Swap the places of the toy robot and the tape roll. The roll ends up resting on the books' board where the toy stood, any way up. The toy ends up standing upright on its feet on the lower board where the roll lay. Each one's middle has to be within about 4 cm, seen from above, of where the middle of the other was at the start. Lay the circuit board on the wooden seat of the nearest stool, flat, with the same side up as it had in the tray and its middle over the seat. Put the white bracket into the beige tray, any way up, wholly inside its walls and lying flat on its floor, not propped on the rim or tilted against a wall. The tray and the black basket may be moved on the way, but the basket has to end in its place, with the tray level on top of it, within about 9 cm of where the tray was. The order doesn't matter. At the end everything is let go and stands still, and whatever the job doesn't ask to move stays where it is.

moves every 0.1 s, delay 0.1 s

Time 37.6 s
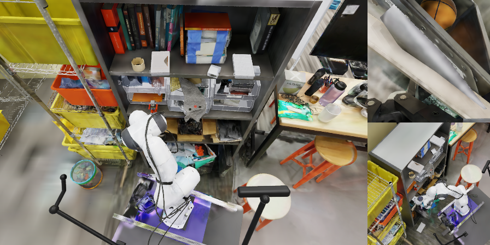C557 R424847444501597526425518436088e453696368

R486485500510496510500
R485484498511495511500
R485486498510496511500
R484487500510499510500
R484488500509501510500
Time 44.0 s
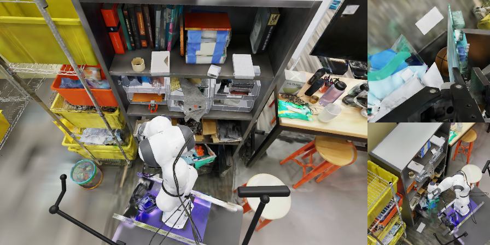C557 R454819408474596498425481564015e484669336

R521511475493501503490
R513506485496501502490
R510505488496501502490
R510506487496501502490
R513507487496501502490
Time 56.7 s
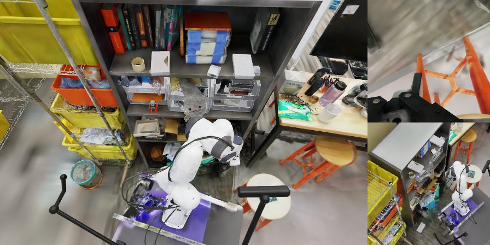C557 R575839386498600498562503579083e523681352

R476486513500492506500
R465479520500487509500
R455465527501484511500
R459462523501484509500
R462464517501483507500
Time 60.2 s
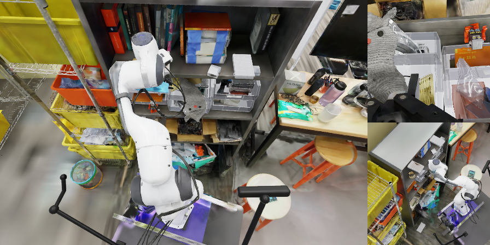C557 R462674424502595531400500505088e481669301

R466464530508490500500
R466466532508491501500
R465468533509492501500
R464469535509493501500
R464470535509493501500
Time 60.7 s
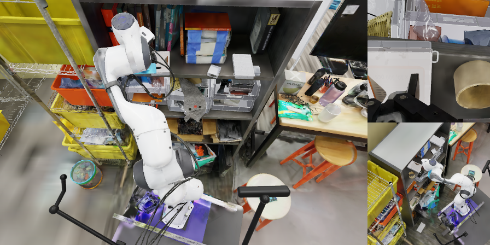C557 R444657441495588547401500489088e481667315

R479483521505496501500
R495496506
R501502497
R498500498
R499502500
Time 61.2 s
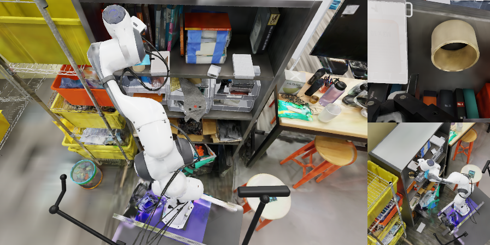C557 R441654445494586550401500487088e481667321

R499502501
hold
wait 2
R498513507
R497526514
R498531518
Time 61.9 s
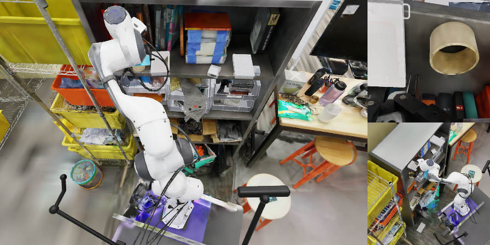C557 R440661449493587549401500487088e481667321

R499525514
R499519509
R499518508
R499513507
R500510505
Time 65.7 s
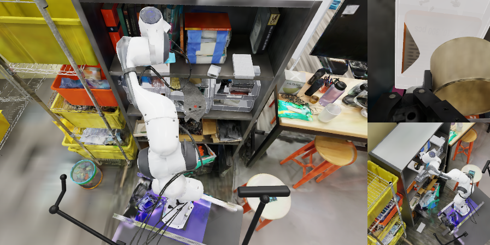C557 R466661454490587548402500479066e485667320

R534497497501497500490
R535497499500496500490
R534497498500497500490
R533497497500497500490
R534499498500497500490
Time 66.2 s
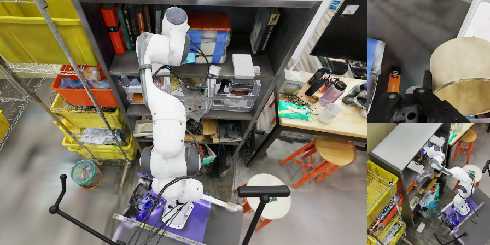C557 R486661453486587548404500473066e487666319

R533500499500497500490
R523510502
R512517503
R507518503501499500490
R505508500
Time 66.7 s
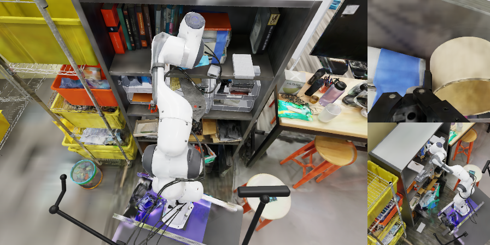C557 R496669454485587547405499470066e488666318

R504505499
R501506501
R501508502
R501506502
R501504500
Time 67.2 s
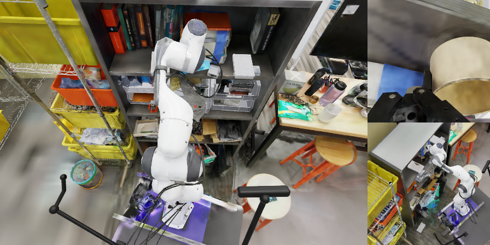C557 R497674454484587547405499470066e488666315

R501503500
R501503501
R501503501
hold
hold
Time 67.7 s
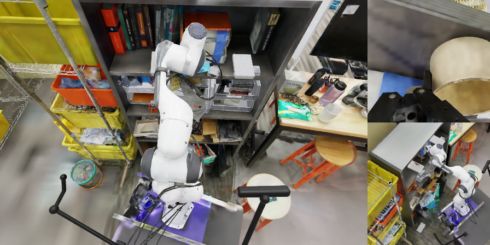C557 R497675455484587548405499470066e488666314

hold
hold
hold
R501500500500500499514
R501500500500500499514
R501500500500500500514
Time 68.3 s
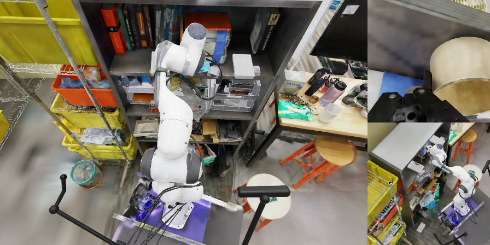C557 R497676455485587547405500470076e488666314

R500497501501500500508
R503477490
R506460479
R509450470499500500492
R508453472499500500492
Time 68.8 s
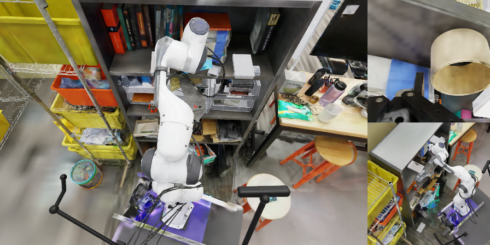C557 R500660446485586548405500470075e488666315

R504475488499500500494
R501493499
R500504505
R500500502
R500498499
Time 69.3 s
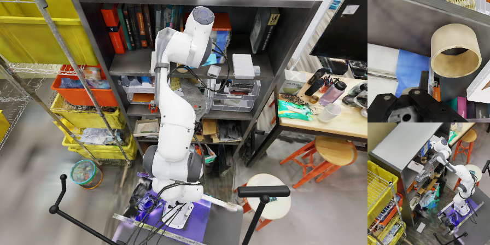C557 R500656444485587547405500470072e489666316

hold
hold
hold
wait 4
R508500499502505501500e497500494
R528499494505516501500e490501480
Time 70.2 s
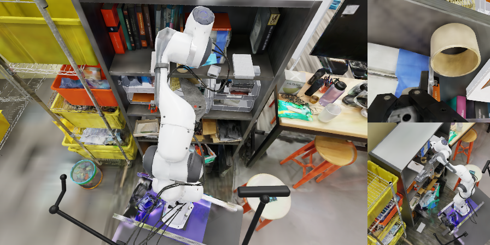C557 R504656444488586550403499477072e485667312

R549502484508529501500e477504464
R559506475510537499500e464508457
R558512472511537498500e455512461
R548514475510531497500e457514473
R530511483507520497500e470511485
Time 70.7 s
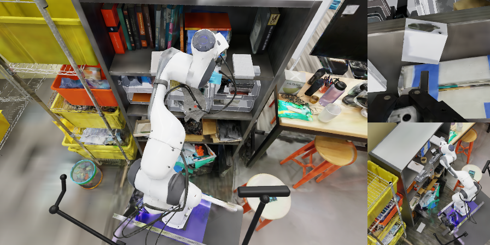C557 R532659432523575562406500535072e474670300

R510505493503508498500e487505494
R500501499
hold
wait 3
R504510510
R508520520
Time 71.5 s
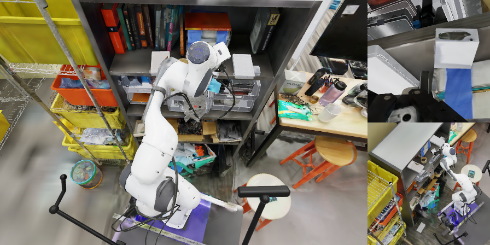C557 R533660432526574562408500539072e469672298

R509522524500501500500
R506518517
R503514510
R504515509
R504512508
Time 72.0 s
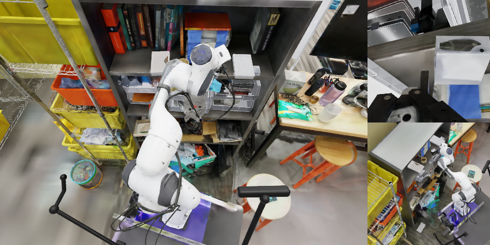C557 R537671441526575561408500539072e471670302

R502508506
R501507503
R501508504
R502507504
R501506504
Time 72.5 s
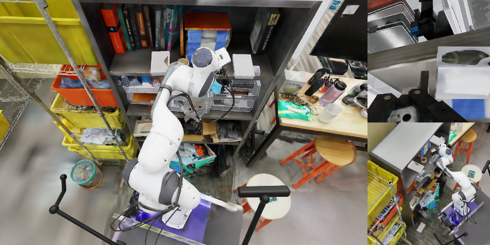C557 R537675443526575561408500540072e471670302

R501506503
R501507503
R501504502
R500501501500501500460
R500500500500501500460
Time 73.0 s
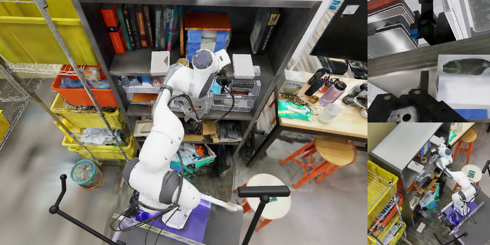C557 R538677444527575561408500540063e471670303

R500500500500500500460
R500500500500500500460
R500501500500500500460
R500500500500500500460
R500500500500500500460
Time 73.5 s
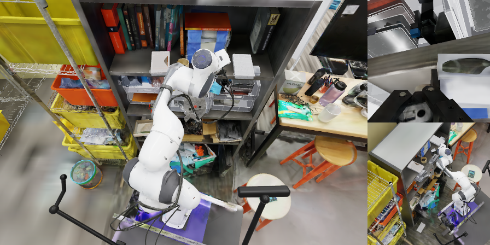C557 R538677444527575561408500540054e471670302

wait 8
R497480491
R493459483
R484465473497496501490
R478488472494494502490
R478501475494493503490
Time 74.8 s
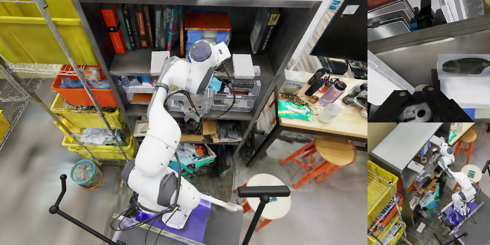C557 R532666435523577559407500536054e470671300

R476502476494493502490
R475505475494493502490
R474508477494493502490
R486505486497496502490
R486510490497497501490
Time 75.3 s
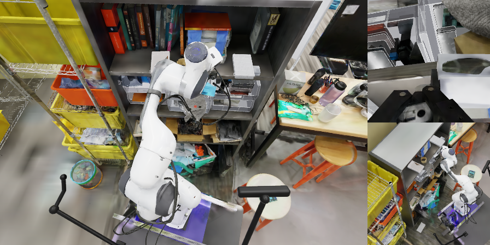C557 R520668424514584553403500525054e468673293

R481520491497496501490
R473524488496495501490
R485512491499497500490
R488515497499497500490
R485523500499497501490
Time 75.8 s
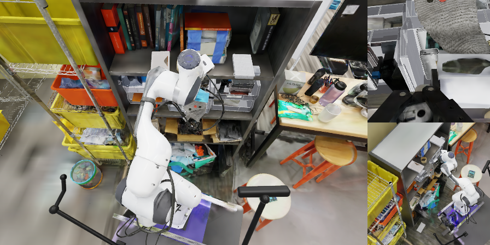C557 R511677420509586549402500518054e466676287

R478530498498497500490
R486516497
R487516498500498500490
R485522499499497501490
R479531498498496500490
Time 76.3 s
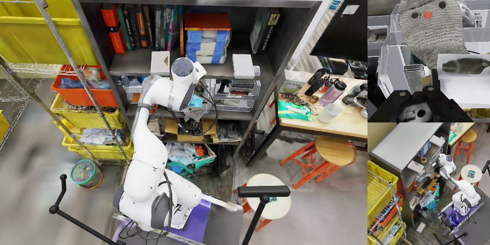C557 R501691419506589546401501512054e464679283

R487516498
R488515498500499500490
R484521498499497501490
R477531497498496500490
R487517498
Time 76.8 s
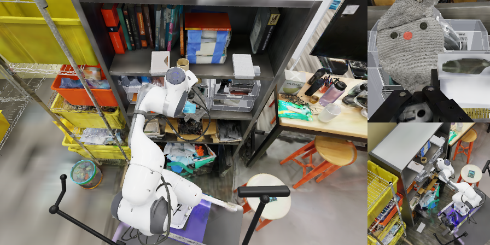C557 R493702419504590544400501507054e463681279

R488515498500499500490
R483521499499497501490
R477530498498496500490
R487517499
R488515498500499500490
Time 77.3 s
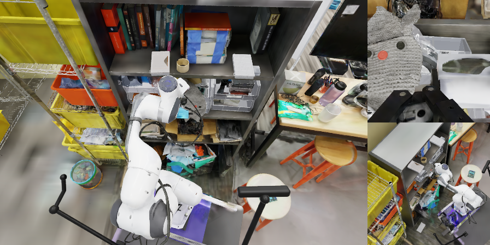C557 R484713418502591542400501503054e462684275

R483521498499497501490
R477530497498496500490
R487517499
R488515499500498501490
R483521498499497501490
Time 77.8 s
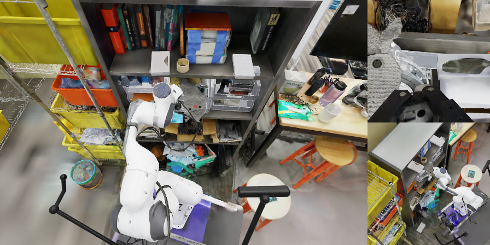C557 R477723417500592539400500498054e463685273

R479528498499497500490
R486517499
R490511499500498500490
R490511498499498501490
R489513499499498501490
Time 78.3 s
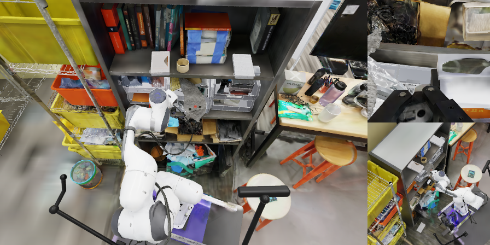C557 R469734416498593537400500493054e463686271

R491510500
R493508500500499500490
R494506500
R495505501500499500490
R494505501
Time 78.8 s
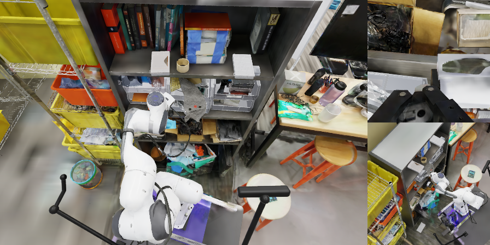C557 R466738415497593536400500492053e464686271

R494506500
R495505500500499500490
R496502500
R498500501
hold
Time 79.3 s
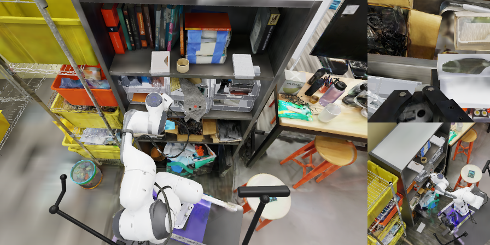C557 R465740415497593536400500491053e465685272

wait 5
R499500500e503498501
R495501502500499503490e508495502
R491502505500499505490e515491505
R487504508500499508490e522487508
R483506509500498509490e528484511
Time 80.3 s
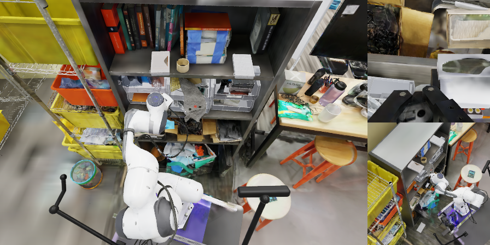C557 R460741418488593536401492489053e472681275

R479509510500498511490e533483515
R476513512499499512490e535481521
R473519513498499512490e536480528
R471525513496500511490e534481535
R470531511495502511490e531483541
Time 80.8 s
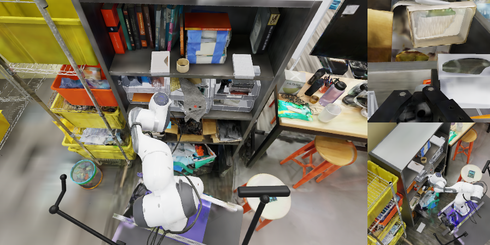C557 R448749423471590532404473489053e486673287

R470538510494502509490e525485546
R471545507494503507490e518488550
R472552505493504505490e509490554
R474556502493505503490e500494554
R478560499494505500490e490497553
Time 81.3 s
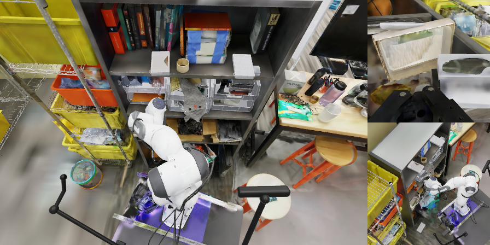C557 R432779426463590521408462501053e491667314

R484561496496506496490e481501549
R489561493497506494490e473504543
R496558493499505492490e466507537
R502552495502505490490e461510530
R506545497505504489490e458512522
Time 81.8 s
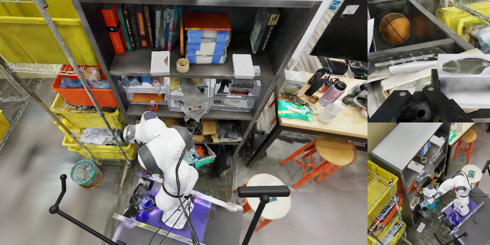C557 R429809422478595522404476511053e475670334

R509536498507503489490e457513512
R513529502509502488490e452515503
R515525506512502487490e447518499
R512515509513501489490e453518494
R508503509511500492490e468513490
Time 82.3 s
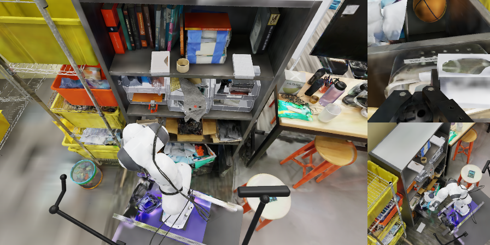C557 R434821424498592540401493510053e455677336

R508497511510500493490e475511488
R504495509509499494490e478510486
R502495507508499496490e483508488
R502495505506499498490e490505491
R502497502503500499490e495503495
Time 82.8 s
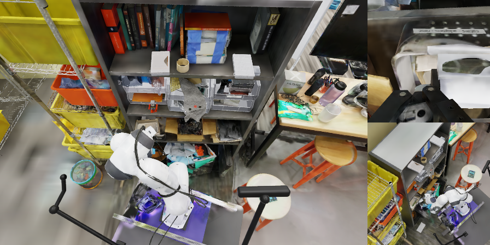C557 R436819428504585553400500508053e444682332

Re498501498
hold
hold
hold
hold
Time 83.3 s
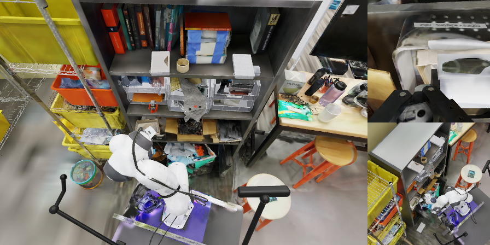C557 R436819428504585553400500508053e442684332

hold
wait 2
R497504515506501499490
R495509529511502499490
R495514534513502498490
R494514532512501499490
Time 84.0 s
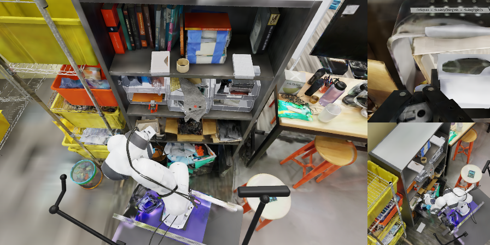C557 R435822437507578563401501510053e436691335

R492509532511501500490
R495509528509501499490
R496511528508501499490e477536506
R494510529508500499490
R496514531506499499490
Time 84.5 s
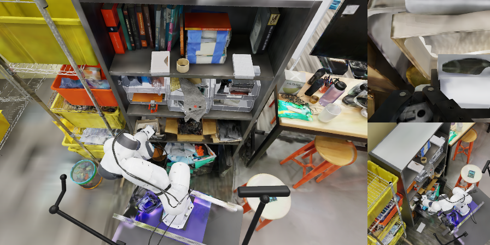C557 R432827452509566574401500512053e424708342

R497516527503499500490
R498510516
R498511508498499501490e501506508
R497515502495498500490e502503508
R500517503494499500490
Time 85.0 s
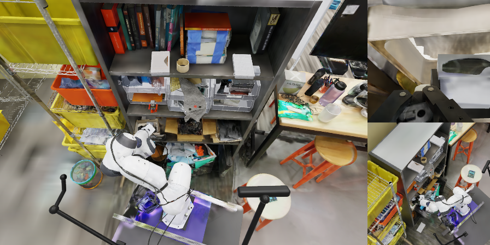C557 R431834459508567573400500510053e422716348

R501507506497500501490
R498506503497499501490
R498507500497498500490
R500509501497499500490
R500508504497499501490
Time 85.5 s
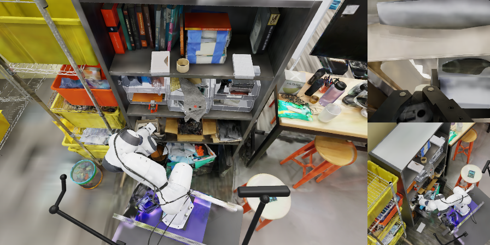C557 R432839461506572569400500509053e425716353

R498508502497499501490
R499507502497499500490e502501505
R499506501e500502501
R499503501
hold
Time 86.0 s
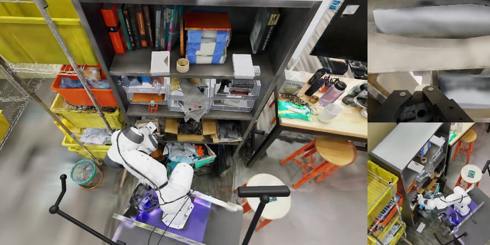C557 R432841462506574567400500508053e426716356

hold
hold
R500501500500500500519
R500501500500500500519
R500500500500500500519
